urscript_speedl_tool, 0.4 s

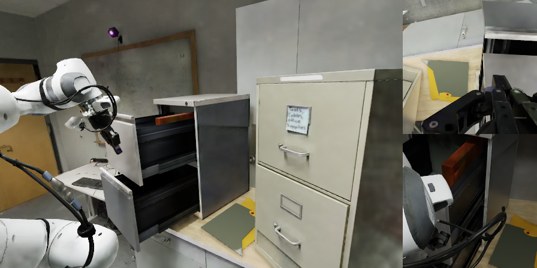R -336 236 769, 24 95 20, -68 1 73, 0. Camera 760, -1 24 97, 100 5 0

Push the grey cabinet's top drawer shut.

speedl(in_tool([0.025, 0.099, 0.061, 0.01, -0.10, 0.02]), a=5)
rq_move(255)
